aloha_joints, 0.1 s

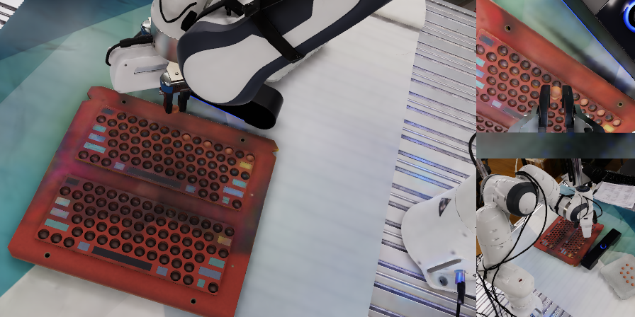R joints 7 15 -8 -133 6 148 90, 521 -12 86, 0 2 -100, -78 -62 -2, 15. Camera 385 415 733, 1 -50 -87, -93 -31 18
[0.120, 0.265, -0.143, -2.330, 0.098, 2.589, 1.577, 0.18]

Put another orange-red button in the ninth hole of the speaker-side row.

[0.152, 0.324, -0.148, -2.312, 0.077, 2.623, 1.658, 0.12]
